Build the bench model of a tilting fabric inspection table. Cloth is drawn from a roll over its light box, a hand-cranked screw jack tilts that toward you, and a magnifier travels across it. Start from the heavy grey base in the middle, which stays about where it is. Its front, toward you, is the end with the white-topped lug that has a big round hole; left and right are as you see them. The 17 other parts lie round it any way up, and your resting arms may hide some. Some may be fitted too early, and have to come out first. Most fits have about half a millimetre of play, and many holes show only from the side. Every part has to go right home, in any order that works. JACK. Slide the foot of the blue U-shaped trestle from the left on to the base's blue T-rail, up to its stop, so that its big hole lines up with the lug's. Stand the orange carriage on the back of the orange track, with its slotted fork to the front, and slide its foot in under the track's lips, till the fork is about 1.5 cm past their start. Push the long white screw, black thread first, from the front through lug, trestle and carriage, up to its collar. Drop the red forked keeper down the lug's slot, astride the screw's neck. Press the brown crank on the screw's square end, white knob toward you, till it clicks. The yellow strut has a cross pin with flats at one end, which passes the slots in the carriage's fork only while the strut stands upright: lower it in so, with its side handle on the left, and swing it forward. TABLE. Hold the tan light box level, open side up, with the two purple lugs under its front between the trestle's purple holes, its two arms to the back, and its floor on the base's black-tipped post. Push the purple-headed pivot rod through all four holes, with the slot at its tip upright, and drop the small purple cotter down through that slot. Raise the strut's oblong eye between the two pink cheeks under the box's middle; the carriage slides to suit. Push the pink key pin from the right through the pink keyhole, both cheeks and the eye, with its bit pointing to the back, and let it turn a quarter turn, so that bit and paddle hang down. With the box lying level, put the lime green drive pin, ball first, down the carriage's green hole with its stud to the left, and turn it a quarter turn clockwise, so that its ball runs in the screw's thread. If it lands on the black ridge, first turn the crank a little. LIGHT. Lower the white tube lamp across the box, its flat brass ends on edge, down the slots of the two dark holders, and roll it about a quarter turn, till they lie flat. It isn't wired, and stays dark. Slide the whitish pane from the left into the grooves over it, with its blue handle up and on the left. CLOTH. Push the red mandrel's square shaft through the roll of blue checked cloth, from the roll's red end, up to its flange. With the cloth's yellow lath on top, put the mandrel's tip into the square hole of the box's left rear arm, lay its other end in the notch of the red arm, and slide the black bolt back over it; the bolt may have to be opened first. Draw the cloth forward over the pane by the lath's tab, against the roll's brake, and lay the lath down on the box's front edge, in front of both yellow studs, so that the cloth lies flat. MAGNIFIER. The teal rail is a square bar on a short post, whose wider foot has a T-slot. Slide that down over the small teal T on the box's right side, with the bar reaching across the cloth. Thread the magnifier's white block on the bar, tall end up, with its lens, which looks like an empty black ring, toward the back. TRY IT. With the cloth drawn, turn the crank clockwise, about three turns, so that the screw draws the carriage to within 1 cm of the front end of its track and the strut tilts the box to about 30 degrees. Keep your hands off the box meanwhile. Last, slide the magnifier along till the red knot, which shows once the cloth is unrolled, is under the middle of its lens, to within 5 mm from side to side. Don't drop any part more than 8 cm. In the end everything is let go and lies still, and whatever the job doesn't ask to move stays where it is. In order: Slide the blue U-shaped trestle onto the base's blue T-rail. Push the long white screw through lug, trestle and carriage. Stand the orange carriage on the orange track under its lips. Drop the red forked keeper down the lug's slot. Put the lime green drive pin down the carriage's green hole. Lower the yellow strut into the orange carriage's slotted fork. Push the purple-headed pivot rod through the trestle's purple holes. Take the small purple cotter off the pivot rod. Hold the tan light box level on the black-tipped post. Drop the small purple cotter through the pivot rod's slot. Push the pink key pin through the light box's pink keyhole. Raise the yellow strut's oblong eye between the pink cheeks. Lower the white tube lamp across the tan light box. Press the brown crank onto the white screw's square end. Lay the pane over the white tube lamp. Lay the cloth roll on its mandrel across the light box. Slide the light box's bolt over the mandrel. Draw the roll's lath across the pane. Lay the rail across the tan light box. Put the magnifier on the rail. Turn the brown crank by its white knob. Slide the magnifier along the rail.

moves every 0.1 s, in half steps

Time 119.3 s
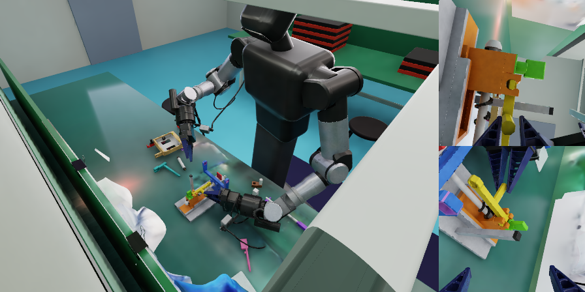C540 R469674433521554418490418444069e499637545 L484695405405508531488401488026e598650400

L498500499499500502521
hold
hold
hold
